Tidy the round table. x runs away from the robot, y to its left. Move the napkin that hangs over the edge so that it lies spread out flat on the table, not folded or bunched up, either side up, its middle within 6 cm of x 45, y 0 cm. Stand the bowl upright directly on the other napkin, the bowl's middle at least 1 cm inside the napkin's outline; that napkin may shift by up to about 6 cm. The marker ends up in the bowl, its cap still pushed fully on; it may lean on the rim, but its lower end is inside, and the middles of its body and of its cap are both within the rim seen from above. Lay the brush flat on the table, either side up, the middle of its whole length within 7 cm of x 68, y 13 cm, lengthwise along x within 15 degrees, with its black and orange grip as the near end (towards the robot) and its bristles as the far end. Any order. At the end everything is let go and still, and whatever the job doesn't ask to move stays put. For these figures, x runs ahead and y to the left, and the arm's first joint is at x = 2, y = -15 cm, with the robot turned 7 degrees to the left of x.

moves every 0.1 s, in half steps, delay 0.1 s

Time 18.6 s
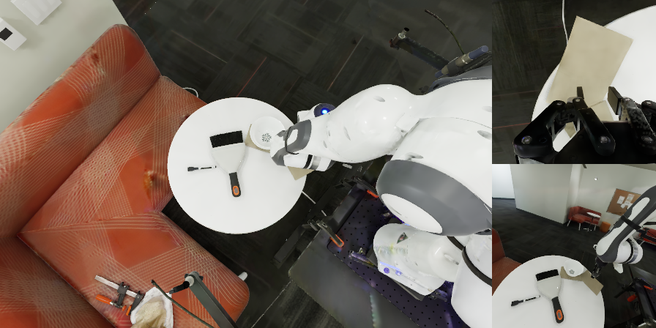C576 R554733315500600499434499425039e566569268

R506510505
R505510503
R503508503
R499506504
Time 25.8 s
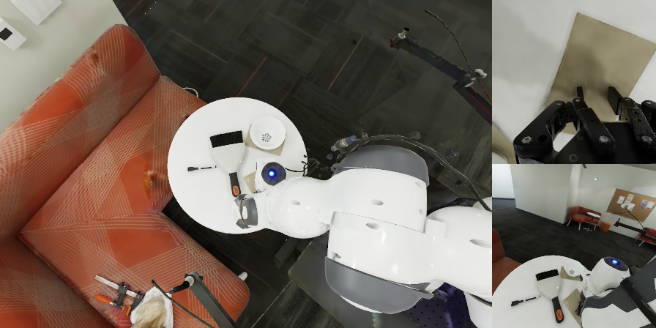C576 R519750280498600502433500425039e546585247

R499504498497502497500
R499504498
R499504498
R499504498
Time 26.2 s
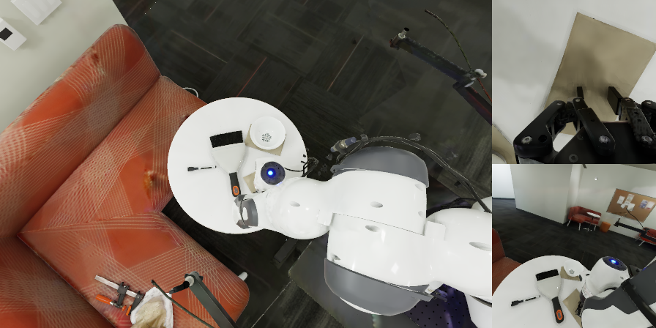C576 R519750280499600501433500426039e546585246

R501504497
R501504497
R501504497
R501504497
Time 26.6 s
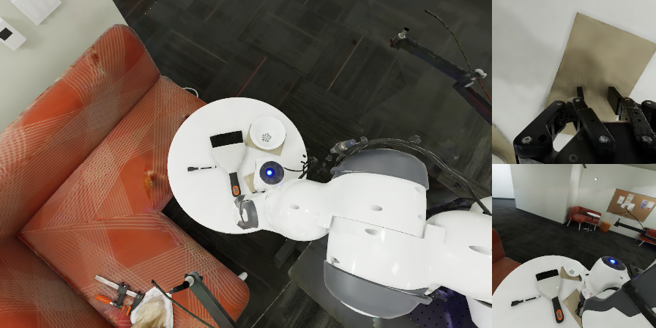C576 R519750280500600501433500426039e546585245

R501504497
R501504497
R501480497
R501458497497498499500
R499414498497494499500
R496372499500492500500
